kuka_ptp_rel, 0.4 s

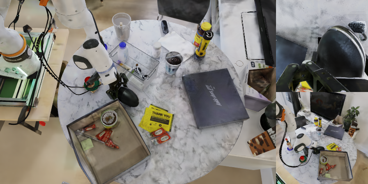R joints 6 39 -12 -141 18 204 8, 511 -139 32, 35 -26 -90, 49 87 -6, 76. Camera 602 -595 974, -1 45 -89, 100 2 0

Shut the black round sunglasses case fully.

PTP_REL {A1 0.05, A2 0.55, A3 0.01, A4 0.51, A5 -0.14, A6 0.00, A7 0.32}
GRIP(60.3)
